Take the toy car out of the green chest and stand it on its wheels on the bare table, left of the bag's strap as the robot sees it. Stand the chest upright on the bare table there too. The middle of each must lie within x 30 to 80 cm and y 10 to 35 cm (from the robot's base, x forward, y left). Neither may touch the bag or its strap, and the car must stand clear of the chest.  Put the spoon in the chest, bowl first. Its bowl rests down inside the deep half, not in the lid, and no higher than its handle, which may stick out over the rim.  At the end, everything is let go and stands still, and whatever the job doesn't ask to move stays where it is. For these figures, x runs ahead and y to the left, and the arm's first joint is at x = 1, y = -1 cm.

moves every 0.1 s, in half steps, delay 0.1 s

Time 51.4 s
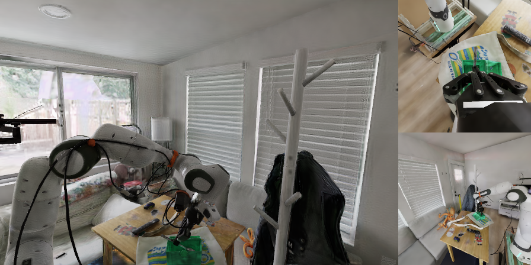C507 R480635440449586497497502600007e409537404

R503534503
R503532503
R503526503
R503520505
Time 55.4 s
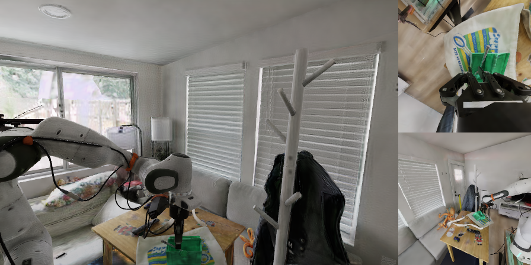C507 R483633433499600500495500600026e380530384

R490532492
R492526494
R494526493
R494528493
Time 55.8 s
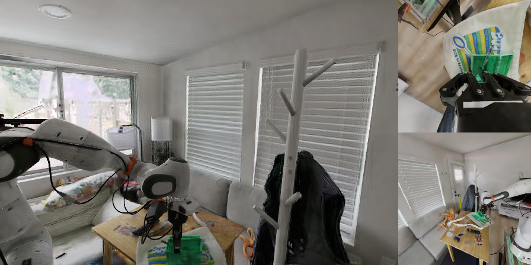C507 R482636432500600500495500600026e380530384

R496530493
R496532493
R497526495
R499522494
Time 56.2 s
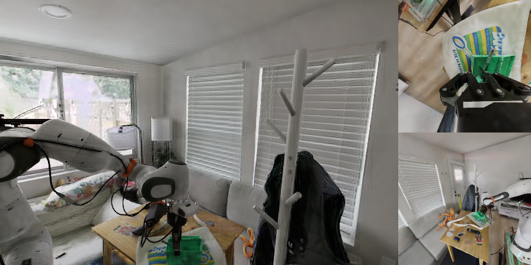C507 R482638432500600500495500600026e380530384

R499516494
R499514494
R499514494
R499514494
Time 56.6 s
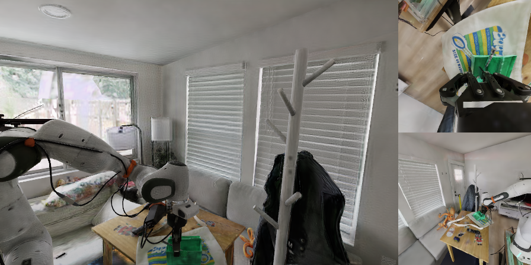C507 R482639432500600500495500600026e380530384

R497512495
R497508497
hold
hold
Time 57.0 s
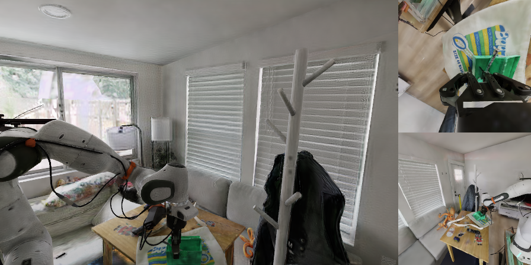C507 R482641431501600499496501600026e380530384

hold
hold
R500498502500500500474
R500498502500500500474
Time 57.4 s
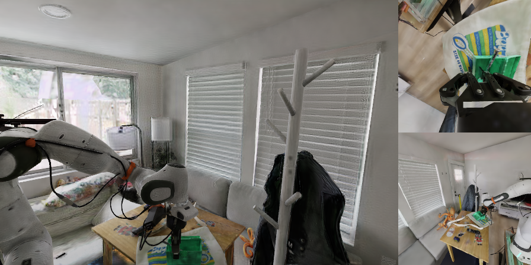C507 R482641431501600498496502600023e380530384

R500498502500498500476
R500498502500498500486
hold
hold
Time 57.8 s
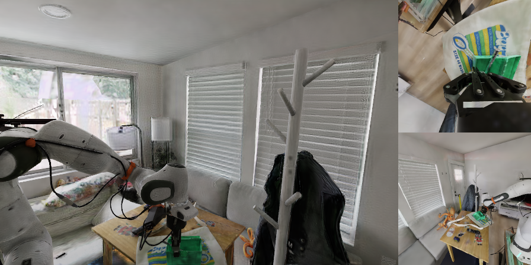C507 R482641431501600498496502600003e380530384

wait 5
R497478503
R493458504
R475440517
R455430526
R437430535
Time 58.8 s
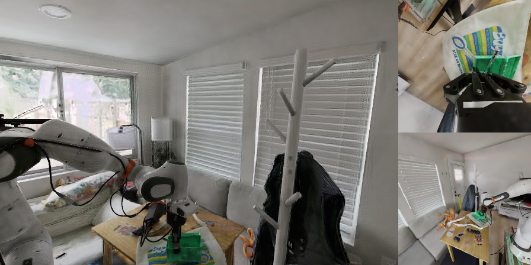C507 R481636434501600499495502600003e378530383

R424438542
R416450544
R413462545
R407478547
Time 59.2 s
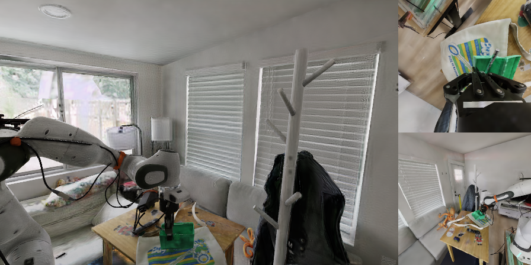C507 R472628441502600498494502600003e373531379

R403488548503506503497
R401496548503506503497
R399498549503506505497
R399498549503504503497
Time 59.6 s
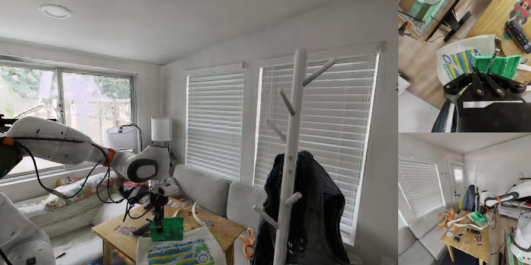C507 R461627448502600498494502600003e369531377

R401498548503504503497
R400496546503504503497
R400498546503506503497
R402498546503506503497
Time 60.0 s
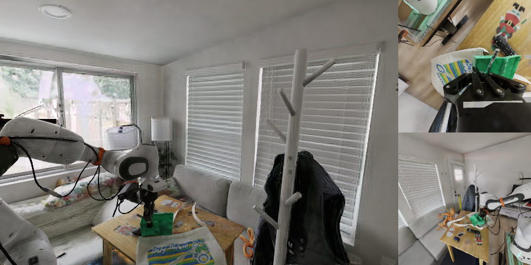C507 R447627458502600499493502600003e365532375

R402498546501506504497
R404498543501506504497
R404498545501506504497
R406498545501506504497
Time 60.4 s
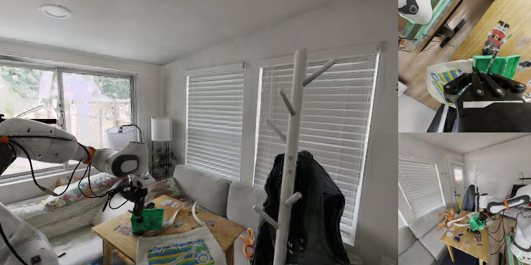C507 R435627467502600499494501600003e363533374

R406500543501506504497
R406500543501504504497
R408498544501504504497
R409498546501506504497
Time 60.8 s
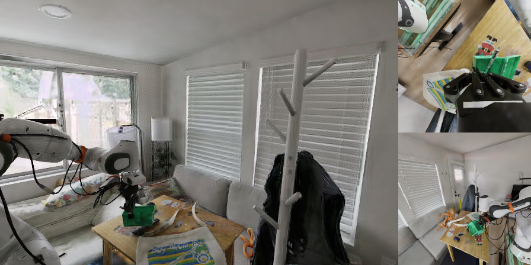C507 R424627473502600499493501600003e362533373

R411498548501506504497
R418506550501506504497
R422514551501506504497
R431530551501506504497
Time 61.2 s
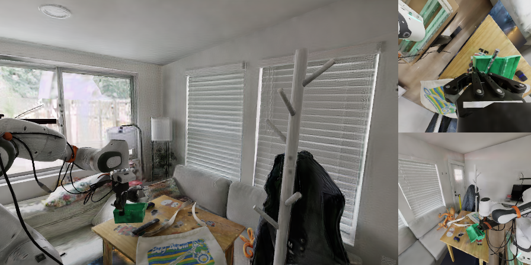C507 R411628480502600499494501600003e362533374

R440540548501506504497
R454540539501506506497
R465542532500506506497
R473540523501506506497
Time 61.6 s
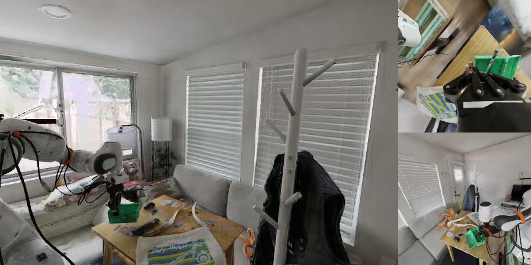C507 R403633486502600500494501600003e363532377

R476536521501506504497
R477534516501504504497
R478530512501504504497
R482522509501506504497
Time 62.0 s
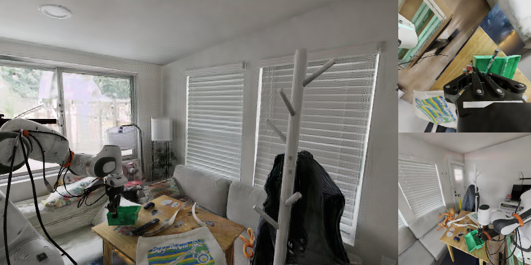C507 R401637488502600499493501600003e364532380

R485522506501506504497
R489522505501506504497
R488526503501506504497
R488526503501506504497
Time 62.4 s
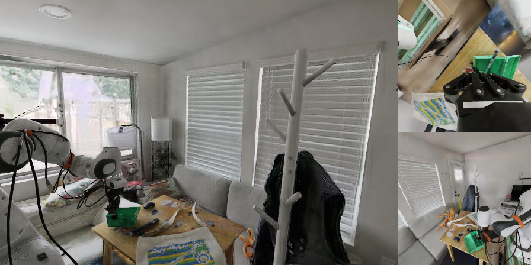C507 R400639488502600499493501600003e365531381

R488520503501506504497
R490514502503506503497
R490510502503506503497
R490508502503506503497
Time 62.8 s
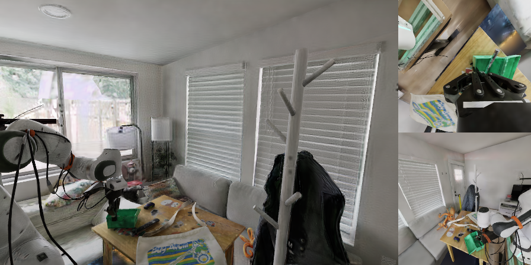C507 R400641489502600499494501600003e366531382

R490508501501506504497
R494506500
R498504500
hold
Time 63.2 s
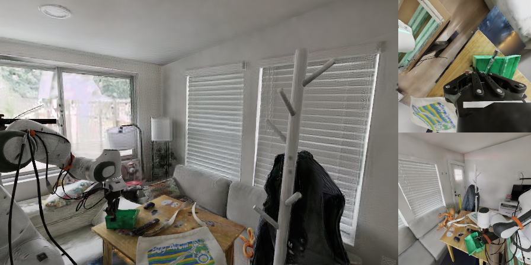C507 R398641489500600500496500600003e365531382

R506500499
R504500499
hold
hold
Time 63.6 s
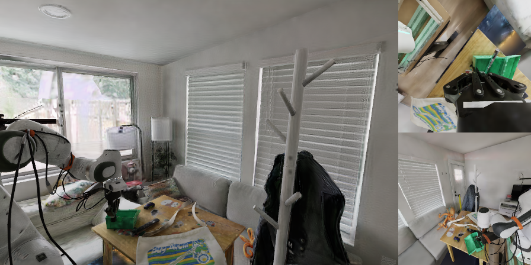C507 R399642489500600500497500600003e365531383

hold
hold
R500500500500498500527
R500500500500498500527
R500500500500498500526
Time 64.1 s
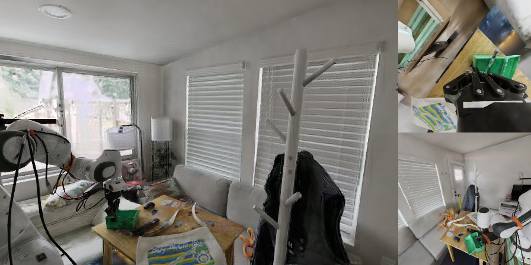C507 R399642489500600500497500600009e365531383

R500500500500498500516
R500500500500498500507
hold
hold
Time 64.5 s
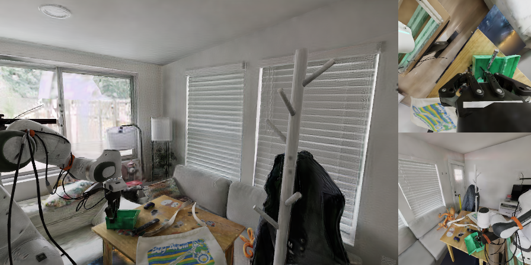C507 R399642489500600500497500600030e365531383

hold
hold
hold
hold
hold
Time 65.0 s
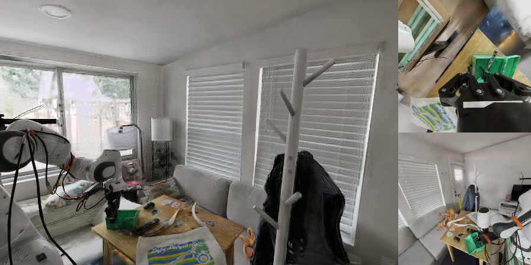C507 R399642489500600500496500600030e365531383

R500486500
R500470500
R500442498
R501416496
R500398492
R502390491
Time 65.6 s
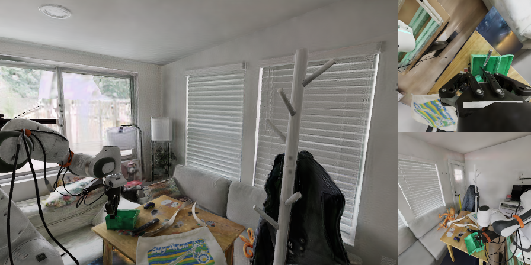C507 R399633490500600501495499600030e364532380

R501398489
R503408489
R503438489
R505464488
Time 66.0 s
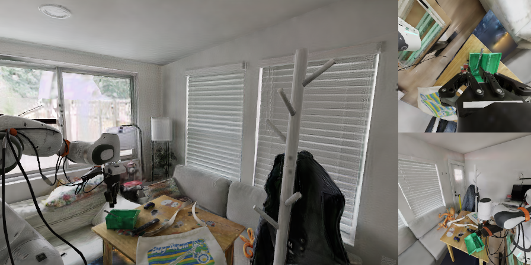C507 R398620490501600502495498600030e361533377

R505484488
R505494488
R508494490
R508494490
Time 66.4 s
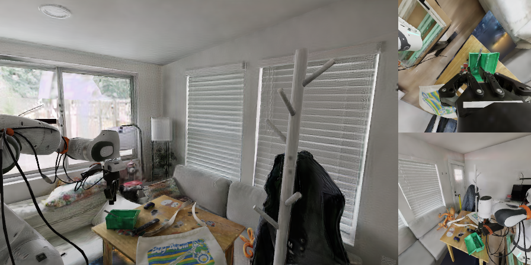C507 R398619490501600502495498600030e361533376

R506494492
R505494497
R504496499
hold
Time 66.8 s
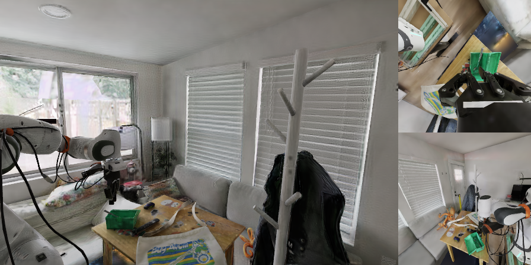C507 R399618489499600500496500600030e361533376

hold
hold
hold
hold
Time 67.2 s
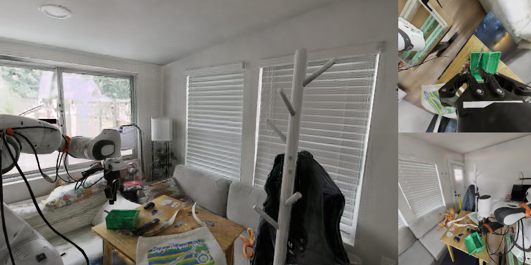C507 R399617489500600500496500600030e361533376

hold
hold
hold
hold
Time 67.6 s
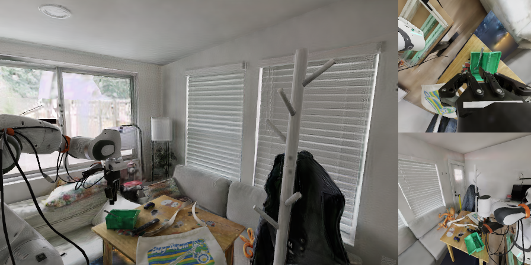C507 R399618489500600500496500600030e361533376

hold
hold
hold
hold
